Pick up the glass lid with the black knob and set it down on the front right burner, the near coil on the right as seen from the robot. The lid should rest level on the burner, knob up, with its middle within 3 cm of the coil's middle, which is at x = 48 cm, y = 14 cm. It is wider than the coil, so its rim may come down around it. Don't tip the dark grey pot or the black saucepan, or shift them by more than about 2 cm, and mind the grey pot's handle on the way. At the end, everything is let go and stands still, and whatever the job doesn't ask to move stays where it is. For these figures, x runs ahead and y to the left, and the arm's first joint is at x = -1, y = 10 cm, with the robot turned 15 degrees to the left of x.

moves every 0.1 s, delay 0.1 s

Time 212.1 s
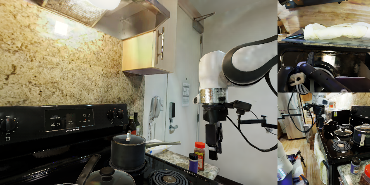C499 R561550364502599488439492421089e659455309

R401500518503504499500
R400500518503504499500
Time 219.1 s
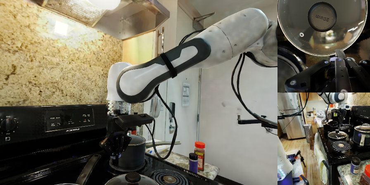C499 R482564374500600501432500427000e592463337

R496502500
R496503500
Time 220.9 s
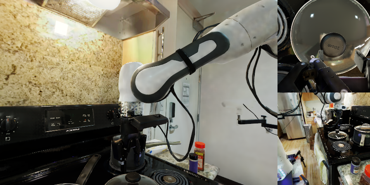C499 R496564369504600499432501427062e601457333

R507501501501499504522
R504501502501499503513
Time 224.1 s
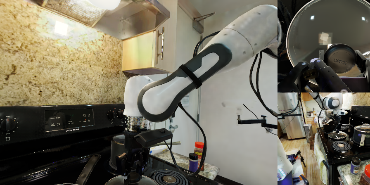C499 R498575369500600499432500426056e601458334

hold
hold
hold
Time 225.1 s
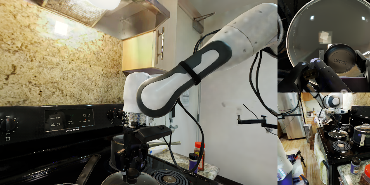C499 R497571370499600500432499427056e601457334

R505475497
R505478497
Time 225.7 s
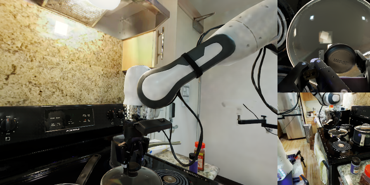C499 R497566369500600500432500427056e604456333

R501499498
R500504499
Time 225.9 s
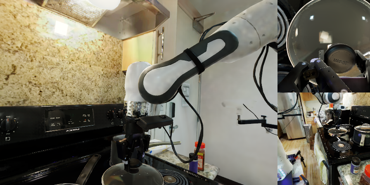C499 R498563369500600500432500427056e605455332

R499506499
R499505499
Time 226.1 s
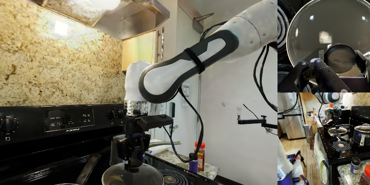C499 R498563369500600500432500427056e605455332

R499505499
R498504500
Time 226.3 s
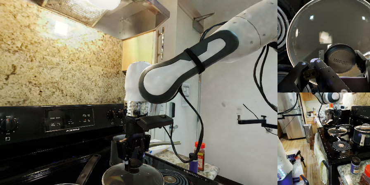C499 R498563369500600500432500427056e605455332

R498503500
R498502500
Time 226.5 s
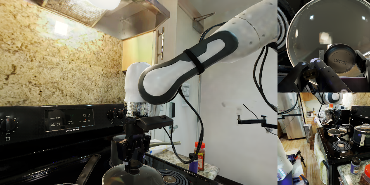C499 R498564369501600499432500427056e605456332

R498500501
R497499501
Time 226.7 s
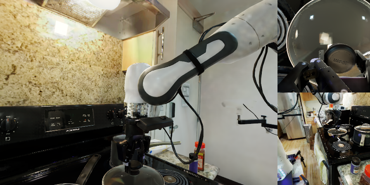C499 R499565369501600499432500427056e604456332

R497499501
R508499509501502501490
R519499517501505501490
R531499525501508500490
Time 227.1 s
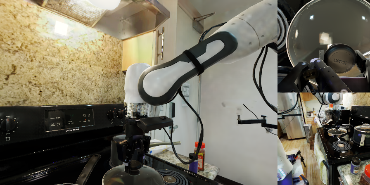C499 R499565369501600499431500427056e605456332

R541498531501511500490
R545496530501511501490
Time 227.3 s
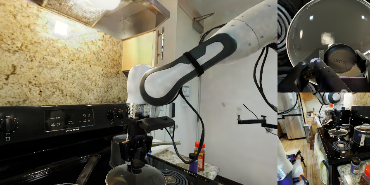C499 R502565373501600499429500430056e606455333

R546495529501512501490
R547495527501512502490
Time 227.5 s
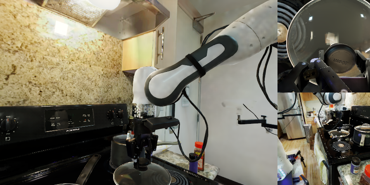C499 R507566378502600499425501433056e608454333

R546495525500512502490
R547497525500512502490
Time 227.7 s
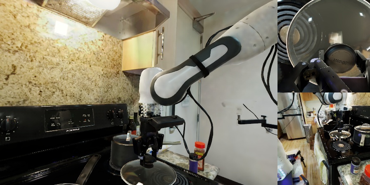C499 R513565383501600499422501438056e611453333

R547498525501512501490
R545499525501512501490
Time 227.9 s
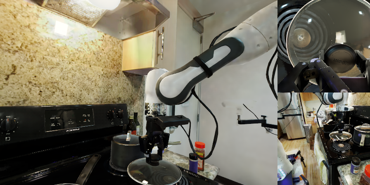C499 R519565387501600499418500442056e614453332

R544503525501511501490
R544507525501511501490
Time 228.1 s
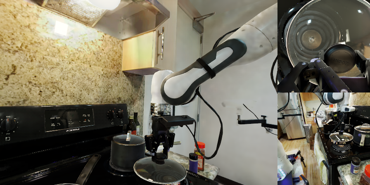C499 R525566391501600499415500447056e617452332

R535507518501509501490
R525513511502506501490
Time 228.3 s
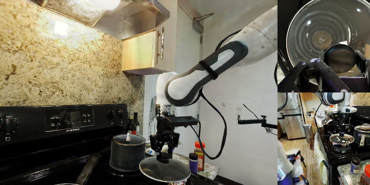C499 R531567396501600498413500451056e619452332

R516517505502503501490
R509517501
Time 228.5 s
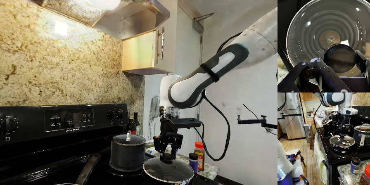C499 R534569398501600499411500454056e619452333

R507516500
R505512501
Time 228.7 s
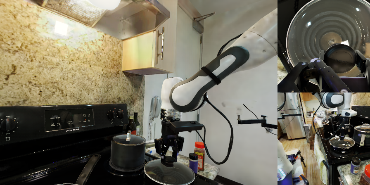C499 R535572397500600499411500454056e619452333

R504509502
R503505503
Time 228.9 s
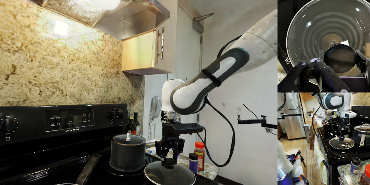C499 R535574397500600499411500454056e619452333

R503503503
R503502503501501500533
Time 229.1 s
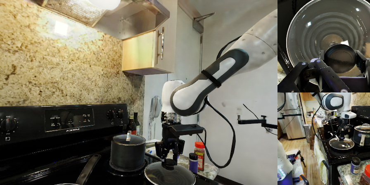C499 R535574397500600499411500454056e619452333

R503501503501501500533
R503501503501501500533
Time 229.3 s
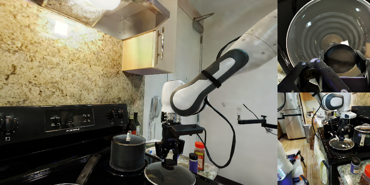C499 R535574397500600499411500454060e619452333

R504502502501501500525
R505502501500501499516
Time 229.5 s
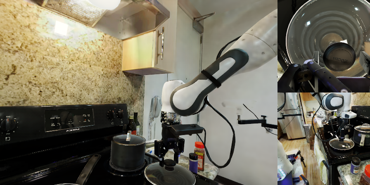C499 R535574397500600500411499454078e619452333

R505502501500500499506
R504503500
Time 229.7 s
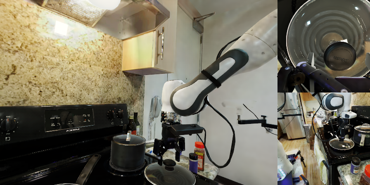C499 R535574398499600500411499454089e619452333

R504503499
R503502499
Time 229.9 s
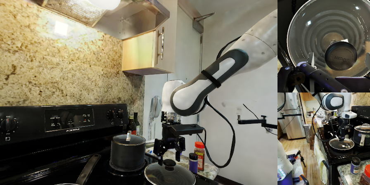C499 R535574398500600500411499455088e619452333

R502501499
hold
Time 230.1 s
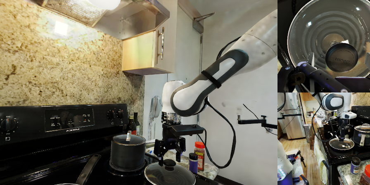C499 R536575398500600499411500455088e619452333

hold
hold
